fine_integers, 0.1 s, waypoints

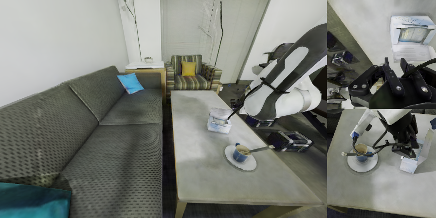R 696 -48 180, 48 -24 -84, 45 89 0, 33. Camera 266 471 521, 83 -13 -54, -17 -99 -2
69631,-4829,18044,6011,25131,-1754,3327

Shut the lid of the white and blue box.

77239,-2065,19089,5794,24905,-1795,3345
